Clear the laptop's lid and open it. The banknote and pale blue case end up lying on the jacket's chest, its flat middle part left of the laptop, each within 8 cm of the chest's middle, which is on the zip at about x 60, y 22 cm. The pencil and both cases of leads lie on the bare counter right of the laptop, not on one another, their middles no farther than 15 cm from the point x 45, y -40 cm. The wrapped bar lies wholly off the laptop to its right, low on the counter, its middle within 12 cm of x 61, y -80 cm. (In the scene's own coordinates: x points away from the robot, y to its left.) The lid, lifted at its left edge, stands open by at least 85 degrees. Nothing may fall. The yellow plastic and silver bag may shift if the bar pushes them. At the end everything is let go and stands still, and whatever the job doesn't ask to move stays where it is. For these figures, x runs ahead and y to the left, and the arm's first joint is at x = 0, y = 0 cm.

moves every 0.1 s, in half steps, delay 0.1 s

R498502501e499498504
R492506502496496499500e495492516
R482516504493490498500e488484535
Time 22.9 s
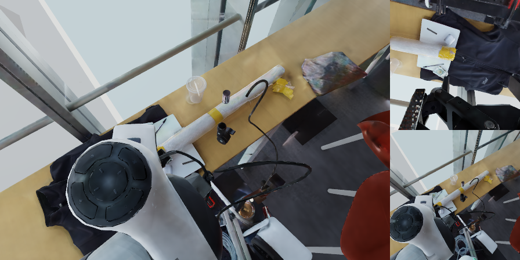C565 R472634273487597520433507426088e552544168

R471526507487482498500e477474560
R459538515482474497500e464466585
R447548525478468497500e446458612
R439564532475464495500e426458631
R433580540475462493500e404460646
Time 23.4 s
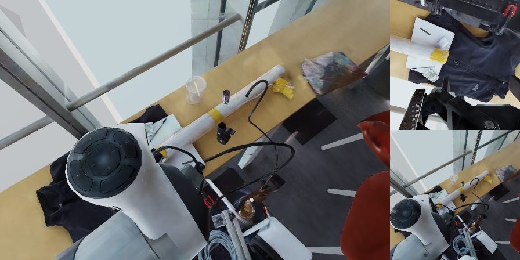C565 R468640273488599511443502418088e548541177

R433598547474460490500e382470655
R435616552475458487500e360482660
R439632559476454485500e338498657
R448646567479452481500e319518648
R458656572483450478500e304538636
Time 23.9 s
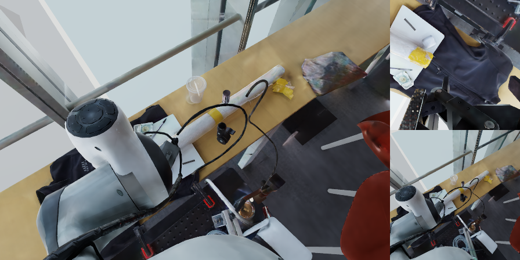C565 R459658277494600493466492406088e530537200

R468664577486450475500e297560622
R478666583491448471500e291582601
R489662592498444467500e286600573
R496652600502442466500e291618548
R500640605505440465500e300632526
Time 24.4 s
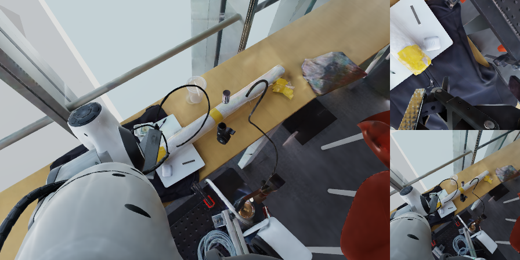C565 R457687287515598486496486401088e499546218

R504624610507438464500e315642505
R502606613512436465500e330650487
R498588612512436465500e350652472
R492570607512438465500e371650464
R485554604512440467500e390644458
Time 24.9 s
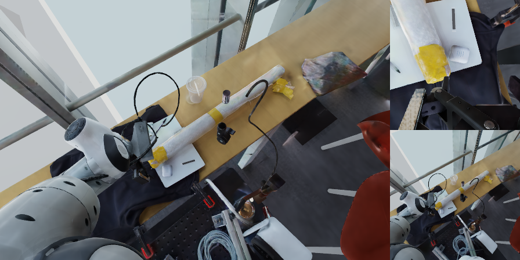C565 R460708302539592499531486406088e469568219

R479540597513444469500e410636455
R475528586512450473500e427622456
R473518574510458478500e445604461
R475510560509466482500e461584469
R481504546506476487500e474562479
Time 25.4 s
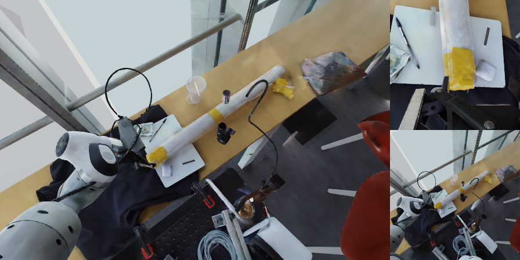C565 R458714314552583519556483419088e455588212

R486502534504486494500e484540490
R491500524502492499500
R493498519
R492496515
R492496513
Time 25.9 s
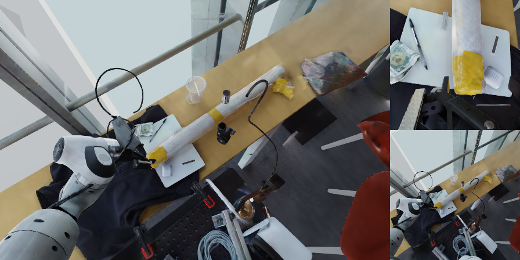C565 R457715318555580524561482423088e452594209

R493498511
R496502506
R499504503
hold
hold
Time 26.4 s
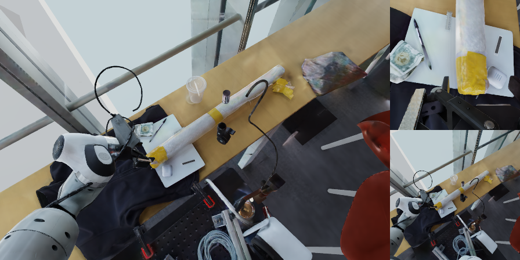C565 R456715319553581525562483423088e452594210

hold
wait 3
R511526496500502500500
R523552495500504500500
R527560493
R531570498
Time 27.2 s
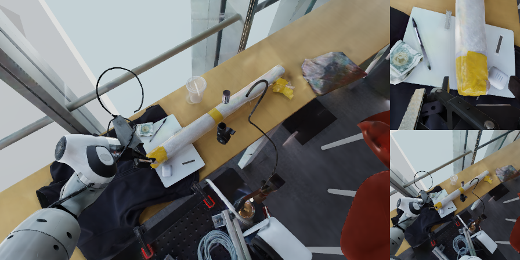C565 R457717319554581525562483423088e452596210

R530566503
R525558505
R514542504
R508534504
R503530503
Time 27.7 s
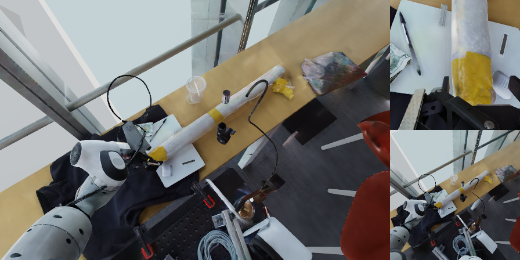C565 R462727319555580525561482423088e451603212

R501530502
R503530501
R503530503
R503528503
R503528503
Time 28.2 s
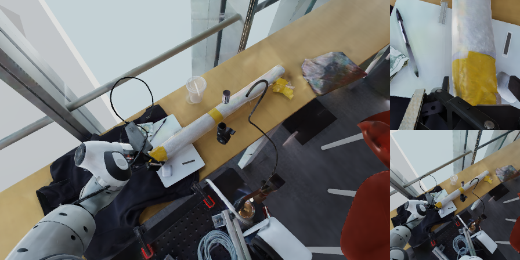C565 R464731320555580525561482423088e451605214

R501524502
R500520500
R497516499
R495512497
R495510497
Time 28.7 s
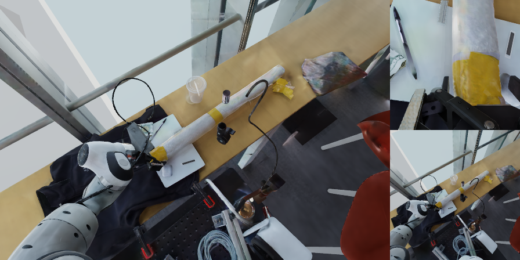C565 R465733321555580525561482423088e451607215

R495510497
R497508499
R499506498
hold
hold
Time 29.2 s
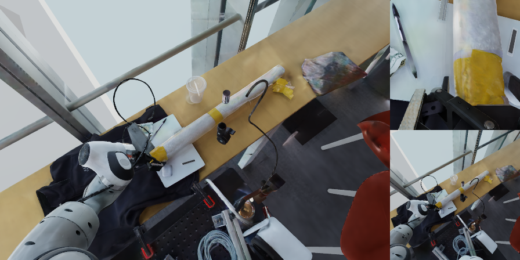C565 R464734321554581524561482423088e451607216

R497498497
R497496497
R499496498
R501496497
R501496497
R501496497
R501496497
R501496497499502498460
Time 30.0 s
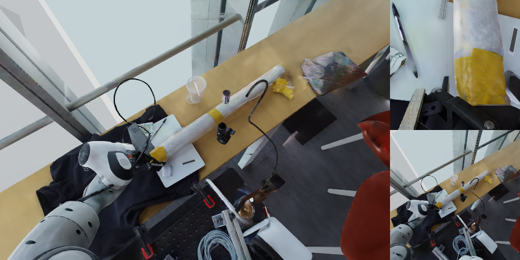C565 R464735321554581524561483422088e451607216

R501496497499502498460
R501496497499500498460
R501496497499500498460
R503496497499500498460
R503498497499500498460
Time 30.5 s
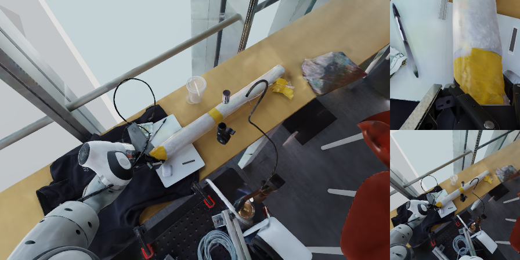C565 R464734321554581524561483422058e451607216

R504498499499500498460
R504500499499500498460
R504500499499500498460
R504500499
R504500499
R504500499
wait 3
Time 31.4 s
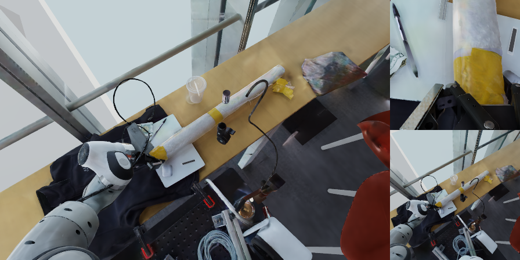C565 R464734321554581524561483422056e451606216

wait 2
R519476515502500499490
R537450530504500501490
R560452550506500500490
R574456567511498501490
R579468577511496501490
R564478568511494501490
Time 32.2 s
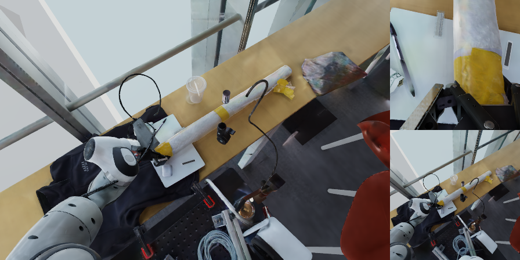C565 R471731325555579525559483421057e452606218

R559484572511492501490
R559484578513490500490
R564486587515488501490
R553488580515488500490
R557488585515488500490
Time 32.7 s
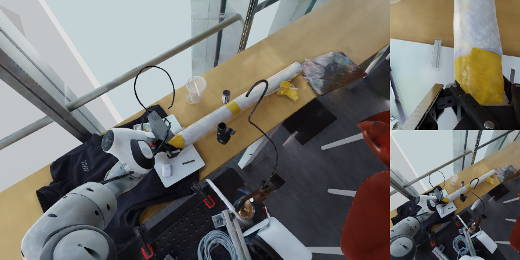C565 R484730334555579527558486420057e454606225

R559490586514486498490
R563488593516486497490
R550488585514486498490
R554488590516486497490
R554488596516486497490
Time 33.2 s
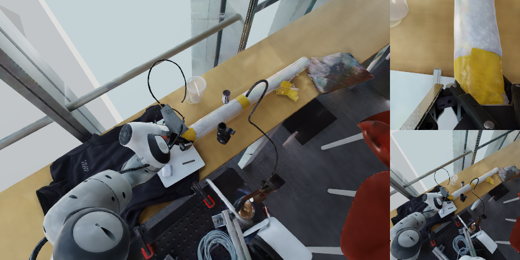C565 R496731342555578530559489420057e457609232

R560488603518486496490
R549486594516486497490
R554486596516484497490
R555486600516484497490
R561486604518484496490
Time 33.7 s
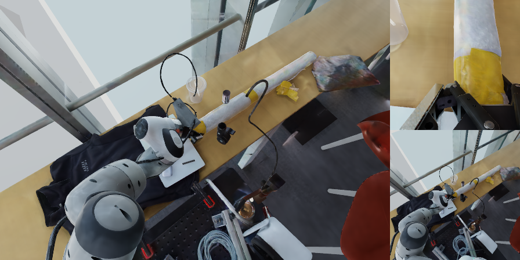C565 R507732352555576534559493420057e461613239

R549486594515484495490
R546490590515484495490
R538494585515484495490
R532496580515484495490
R528496575513484496490
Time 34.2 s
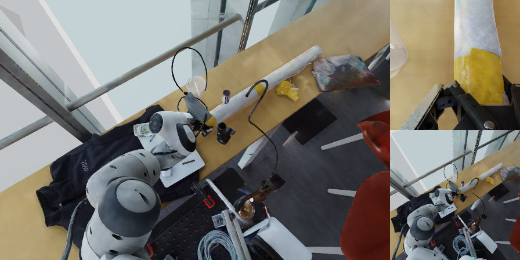C565 R518733361555574538560497420056e466617246

R517492566511484496490
R508496556511484496490
R499500551510486497490
R494504546510486497490
R491506545510486497490
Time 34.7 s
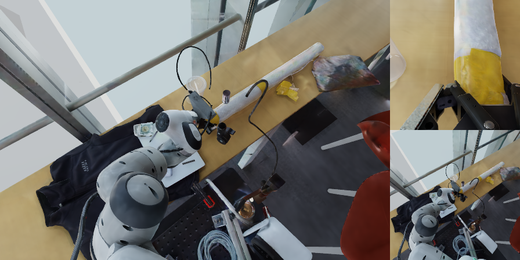C565 R522735365555573540561498420056e468621250

R491508543510486497490
R491508543510486499490
R491508543510488499490e515526514
R491504543510488499490
R488498542508488499490
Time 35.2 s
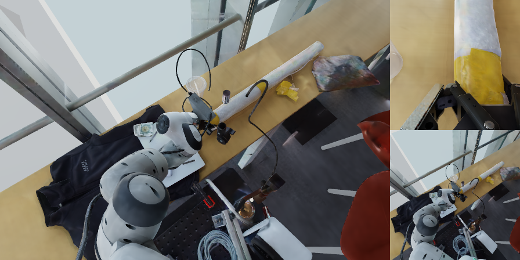C565 R522738365556572540561497421056e469623250

R488494542509488501521
R489494537509488501521
R488494535509488501521
R489496533507488502513
R495502523504492501500
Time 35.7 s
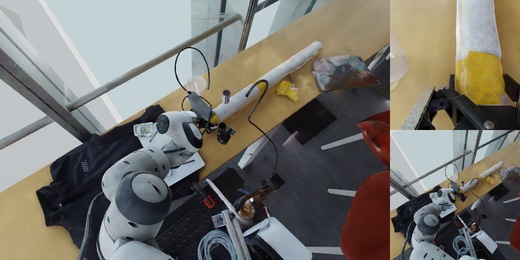C565 R521737368555571543563499422075e470624251

R498506513502494499500
R498508507
R497506505
hold
hold
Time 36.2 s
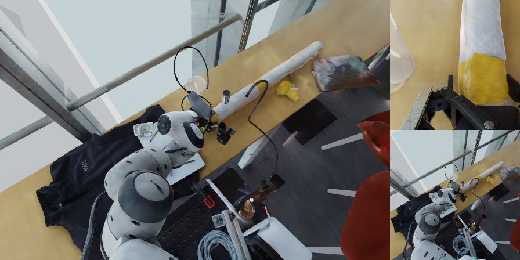C565 R521738370554571546565500424076e471625252

hold
hold
hold
hold
hold
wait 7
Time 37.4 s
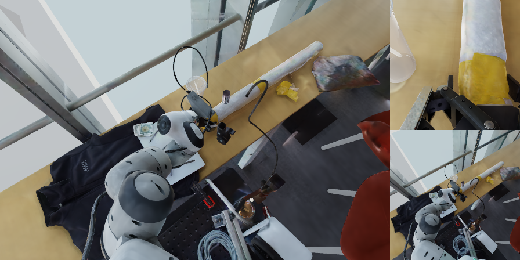C565 R521738371553571546566500425076e470625251

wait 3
R473476475
R445454453
R425440438
R417434424
R424438419
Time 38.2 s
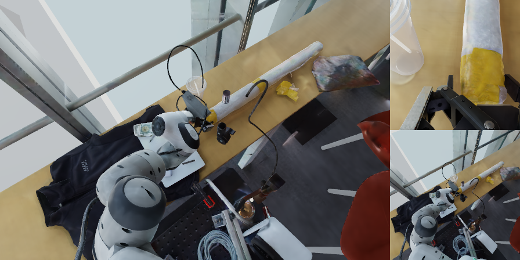C565 R514734369553570548567500426076e467622247

R433446421496506501500
R438450423495506504500
R446458431495506504500
R439466442492502507490
R429472449488498508490
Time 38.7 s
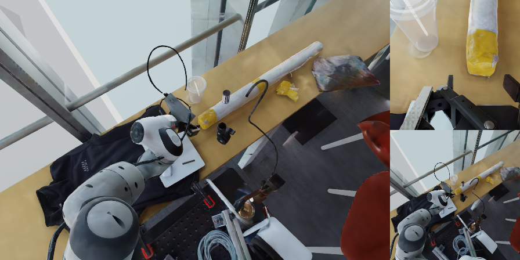C565 R499725359551571549569500428075e459613236

R432478459486496509493
R424486466481490512489
R417494470477486514489
R418498474476484516489
R412500480474482517484
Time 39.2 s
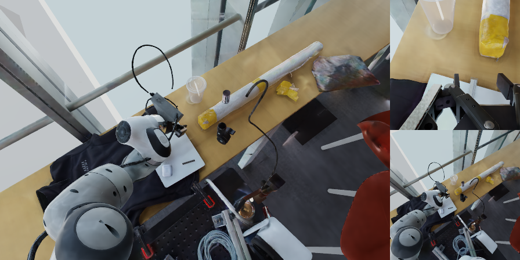C565 R484722356543576548574500433057e458605233

R411498484474480517489
R415498490476482516492
R436498489480486511500
R446498488482488510489
R451502486483490507489
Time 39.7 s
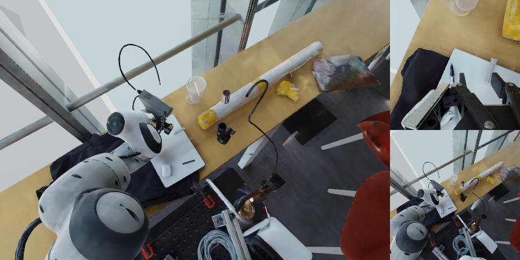C565 R470721356531585544581501442043e462597237

R455504485485490507491
R460504486485492505500
R466504486487492504500
R470504486487494504500
R474504485488494502500
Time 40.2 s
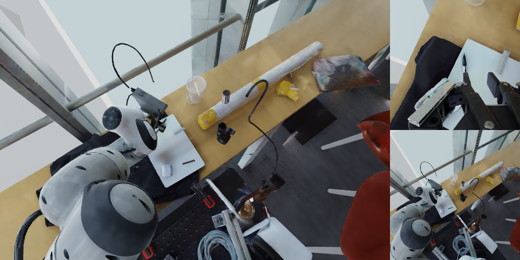C565 R463721356524588541584502447032e465595240

R476504485488494502500
R476504485488494502500
R480504483490496501500
R487504485492498501500
R493504483492498501500
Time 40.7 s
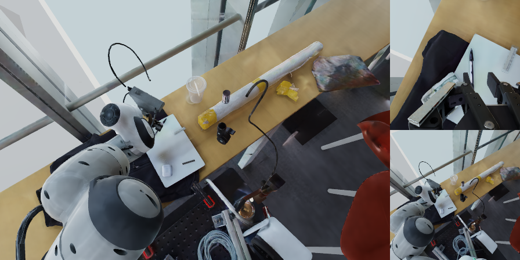C565 R459720356521589539586502449032e466594241

R495506483491498499500
R496506482491498499500
R497506484493500498500
R496504487
R497502490
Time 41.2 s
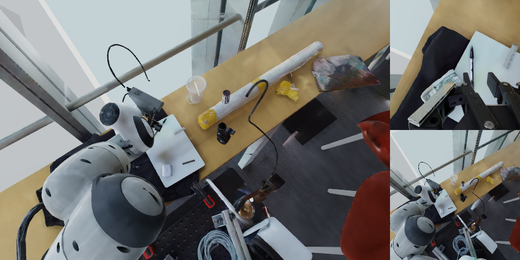C565 R458721355521590537587500450032e467593242

R498500494
hold
hold
hold
hold
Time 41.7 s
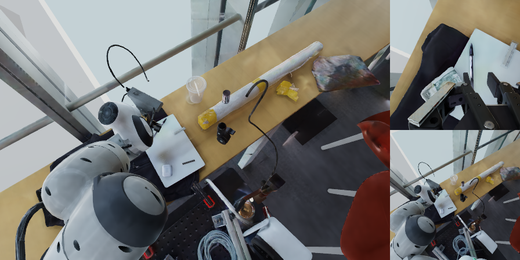C565 R458721354521591536586500450032e467592242

hold
hold
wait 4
R513528513
R519548526500498500500
R524558534
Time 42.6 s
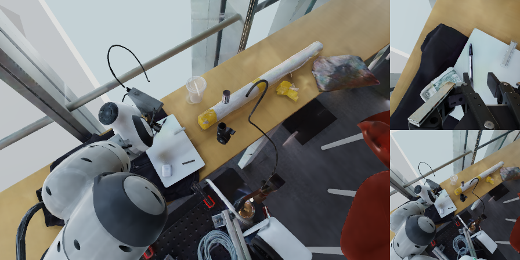C565 R458722354522591536586500449032e468593243

R520564542
R512558544504492501500
R503552541504490501500
R497544537506490500500
R494534533506490500500
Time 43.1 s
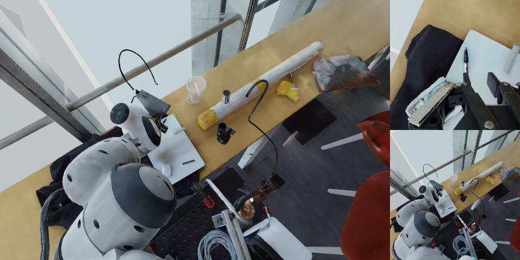C565 R463731357522591534585499448032e470599248

R490530528504492501500
R489528525504492501500
R490528522504492501500
R492528521504492501500
R493530519504494501500
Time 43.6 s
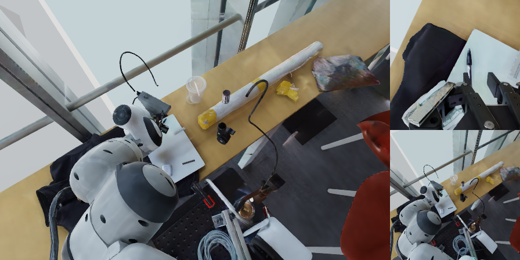C565 R463735358522591534586499449032e470603250

R492524520504494501500
R492518520504494501500
R492512520505494503500
R492510520505494503500
R493510519505494503500
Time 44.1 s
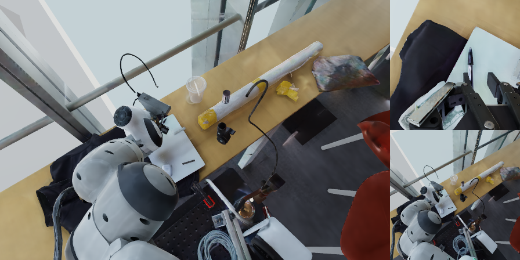C565 R463737358522591534586498449032e470605250

R493510517505494503500
R494510514504494501500
R497508509
R497504505
hold
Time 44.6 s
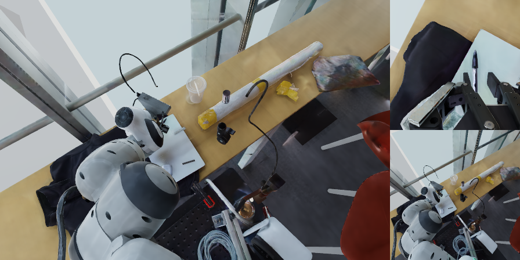C565 R463738360521591537587500451032e471607251

hold
hold
hold
hold
R501500497500502500468
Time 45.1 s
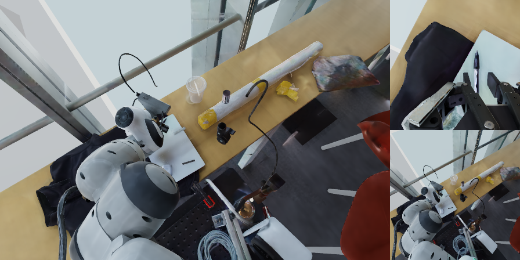C565 R462738361520591537588500452032e471607251

R501500497500502500468
R501500497500500500472
R501500497499500498481
R501500497499500498491
R501500497499500498494
